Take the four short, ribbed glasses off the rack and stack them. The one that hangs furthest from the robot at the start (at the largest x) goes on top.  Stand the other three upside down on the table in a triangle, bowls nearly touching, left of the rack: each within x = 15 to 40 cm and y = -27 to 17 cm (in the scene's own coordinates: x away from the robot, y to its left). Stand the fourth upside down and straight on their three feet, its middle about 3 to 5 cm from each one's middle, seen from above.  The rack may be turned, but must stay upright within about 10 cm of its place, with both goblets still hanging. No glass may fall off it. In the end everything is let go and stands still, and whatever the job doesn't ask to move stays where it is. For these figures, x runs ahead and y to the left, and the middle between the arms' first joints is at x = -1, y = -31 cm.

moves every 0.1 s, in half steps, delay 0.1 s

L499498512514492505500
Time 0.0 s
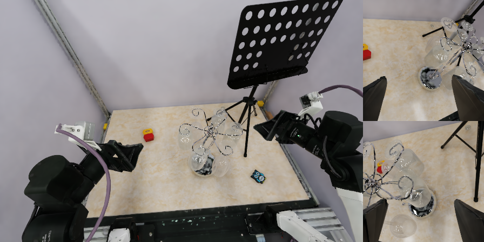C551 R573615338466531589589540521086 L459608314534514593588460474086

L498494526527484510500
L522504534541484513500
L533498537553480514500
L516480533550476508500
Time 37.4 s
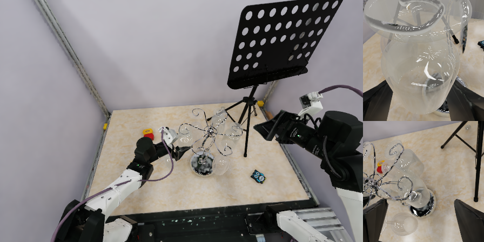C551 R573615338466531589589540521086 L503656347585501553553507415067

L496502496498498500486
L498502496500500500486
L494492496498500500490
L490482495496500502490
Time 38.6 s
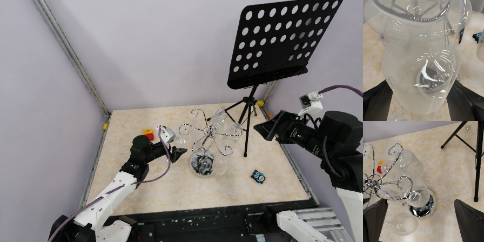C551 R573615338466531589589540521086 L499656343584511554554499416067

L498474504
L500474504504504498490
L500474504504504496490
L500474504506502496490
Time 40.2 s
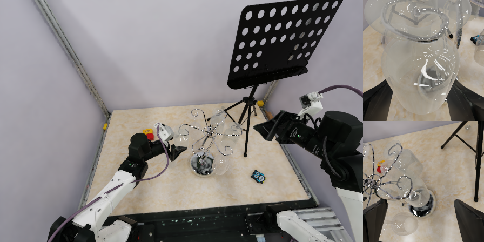C551 R573615338466531589589540521086 L499652344585508552552501415067

L500504502
L500504500
L500506500
L502500504496494502490
L506494506496488500490
L504494506496488500490
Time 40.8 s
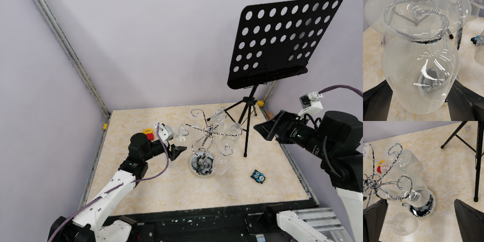C551 R573615338466531589589540521086 L499652344585508552552501415067

L504496506496490500490
L500502502496494502490
L500502500496496502490
L502504498496496502490
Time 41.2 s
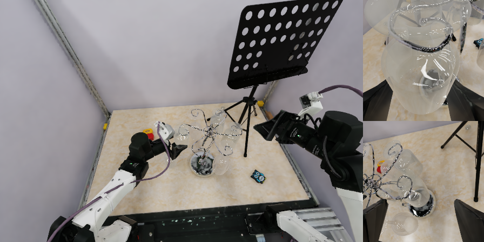C551 R573615338466531589589540521086 L499651345584507554555501416067

L502504498496496502490
L500512504492496501490
L495518508490496501490
L497518508490498501490
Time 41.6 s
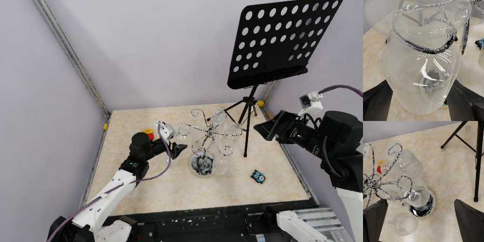C551 R573615338466531589589540521086 L499651345582508556556500417067

L503516510490494499490
L507514511492492497490
L511508513494496496490
L511504515496502496490
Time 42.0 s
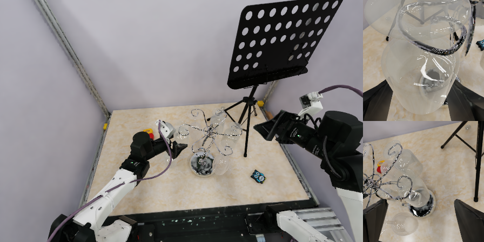C551 R573615338466531589589540521086 L499652346581510558559497419067

L509500513
L509494511504506498490
L507490509510506501490
L506490506510506501490
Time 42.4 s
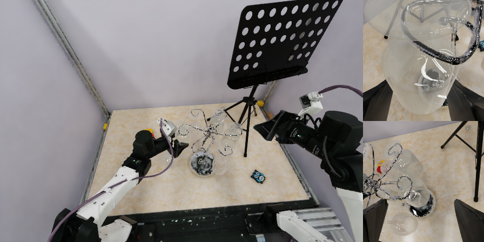C551 R573615338466531589589540521086 L500653348581511558558494419067

L506494504510506501490
L504494502508504501490
L502496502508504501490
L502496502508504501490
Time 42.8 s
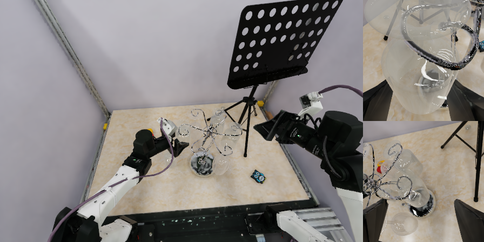C551 R573615338466531589589540521086 L501653348581511557558494419067

L502496502508504501490
L502498502506504500490
hold
hold
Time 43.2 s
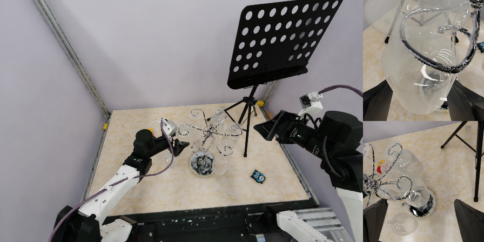C551 R573615338466531589589540521086 L501652349582509556557497418067

hold
hold
hold
hold
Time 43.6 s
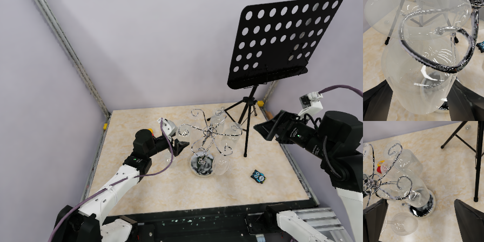C551 R573615338466531589589540521086 L501652349583508556556498417067

L506504500
L510504501498502498490
L510504501
L510502499
L508498497
L506498496
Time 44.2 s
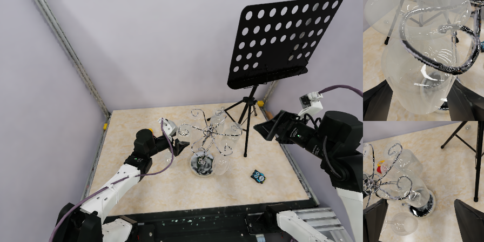C551 R573615338466531589589540521086 L502653350583508555556498417067

L506498496
L506498496
L516498497496502494490
L524496500497502490490
L524498500497502490490
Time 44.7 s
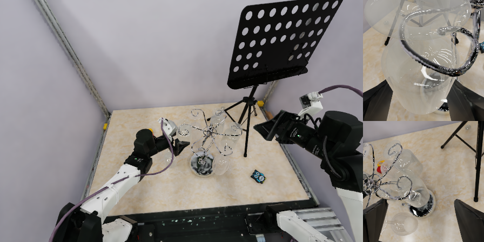C551 R573615338466531589589540521086 L502652350583507555555497417067

L518504495494502494490
L509508493492502497490
L507512490490502499490
L505514490490500501490
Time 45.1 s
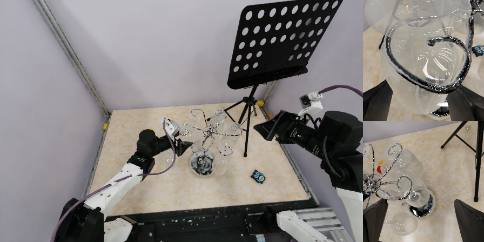C551 R573615338466531589589540521086 L506652349585506553553495415067

L509508489492502499490
L511502489494502498490
L509502491494502498490
L504502494494500498490
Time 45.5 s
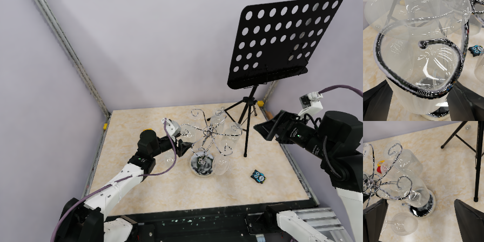C551 R573615338466531589589540521086 L507652348586506551552494415067

hold
hold
hold
L497510510487488509490
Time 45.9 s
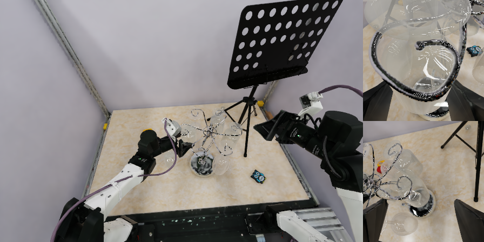C551 R573615338466531589589540521086 L507652348586506551551493414067

L495516518481478517490
L495516520481478519490
L487510515487486519490
L479508510495496520490
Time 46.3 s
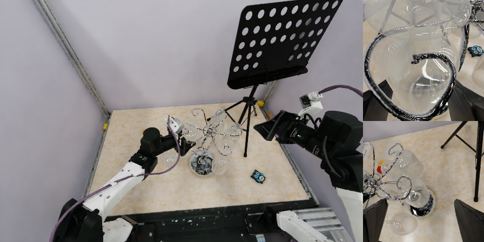C551 R573615338466531589589540521086 L508652348583512554555490417067

L486502503501504518490
L490496497507506517490
L496498496505504514490
L498502496503502514490
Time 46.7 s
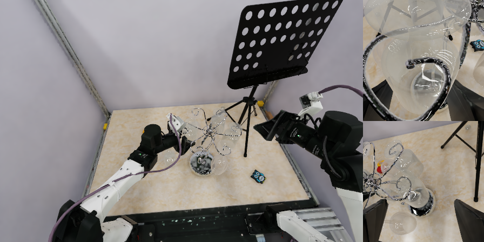C551 R573615338466531589589540521086 L508652348583517554555493417067

L500502494501502512490
L496502498501500510490
L496502498501500508490
L496502500502500506490
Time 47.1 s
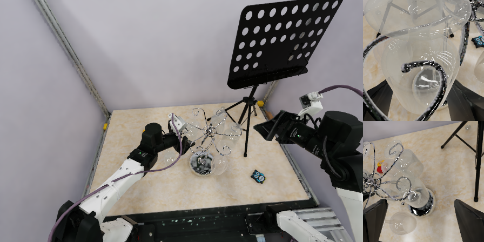C551 R573615338466531589589540521086 L507651348582520553555495417067

L496502500
hold
hold
hold
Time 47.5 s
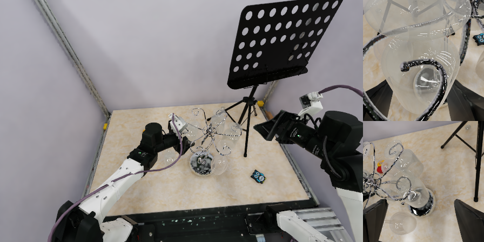C551 R573615338466531589589540521086 L507652348582521553555496417067

hold
L500496500
L500494500
L500494500
L500496500
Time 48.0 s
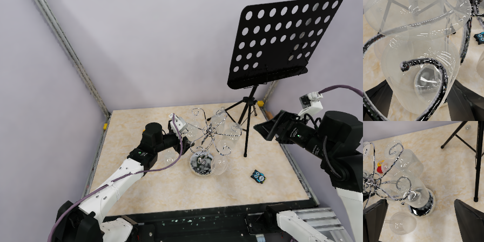C551 R573615338466531589589540521086 L507652348582522553555497417067

hold
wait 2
L486494495502490498490
L473490492504482496490
L480494493507478492490
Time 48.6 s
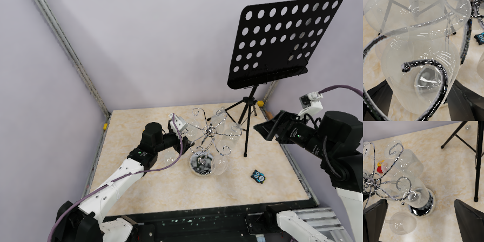C551 R573615338466531589589540521086 L506651349581521554556498417067

L492506493505478490490
L504504498505486490490
L506502502503490490490
L498502504503492492490
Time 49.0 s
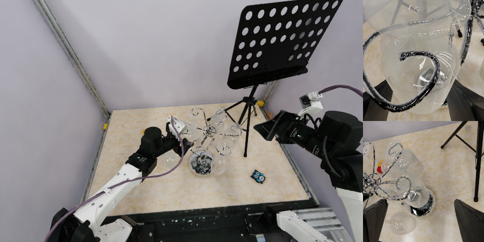C551 R573615338466531589589540521086 L505651347577519561563499422067

L498504502503496492490
L498504500502496494490
L500504498500498494490
L518512499503508484490
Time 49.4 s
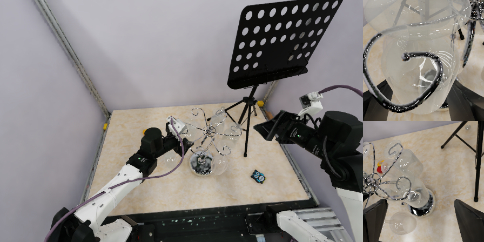C551 R573615338466531589589540521086 L505651348576518563564499423067

L538518501504516472490
L533514488504518476490
L524508478501518486490
L507502460503506492490
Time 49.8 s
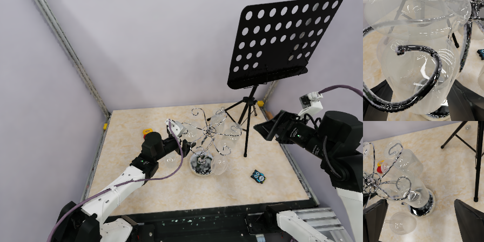C551 R573615338466531589589540521086 L508653348579509561561494421067

L496498448506496496490
L495500454504494498490
L494500477502494500490
L494504504500494502490
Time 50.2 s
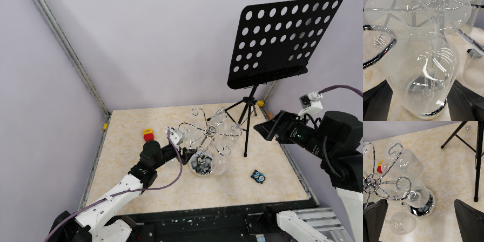C551 R573615338466531589589540521086 L509651340581504559559495419067

L493516512496494504490
L495516510496496504490
L495516508
L497518508500498500490
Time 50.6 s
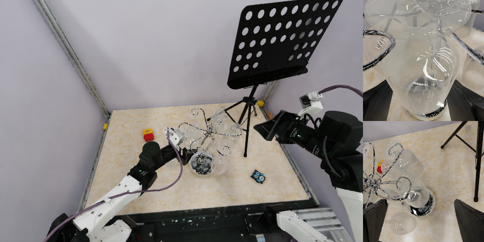C551 R573615338466531589589540521086 L509651340580503560560495420067

L498520506504500498490
L496520502504502500490
L496518498504504504490
L490500493504510506490
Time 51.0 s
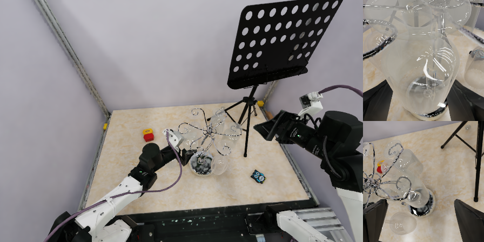C551 R573615338466531589589540521086 L508653340579503561561496421067

L487488489504516506490
L479488482503518508490
L476486474501520508490
L472482472501520510490
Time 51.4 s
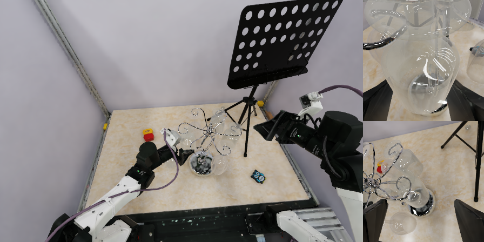C551 R573615338466531589589540521086 L505653340581504559559496419067

L468484476501520510490
L465488479499516510490
L465488481499514510490
L467494488500514506490
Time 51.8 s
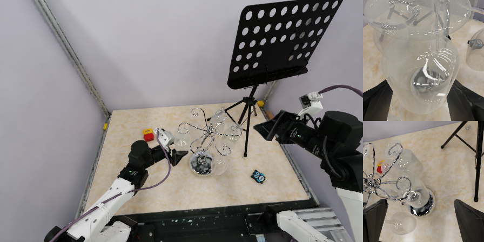C551 R573615338466531589589540521086 L499653339583507555556497417067

L470498494504512502490
L467502490512520497490
L463506481519526493490
L451520486518526495490
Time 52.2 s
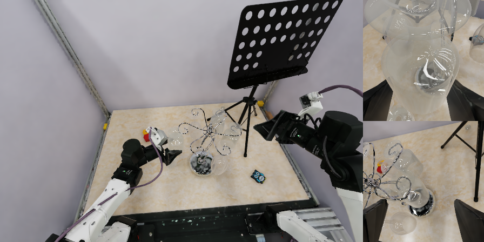C551 R573615338466531589589540521086 L492652340584506554554498416067

L442530496514524501490
L458524499510522503490
L461528511506518504490
L460534521504514506490
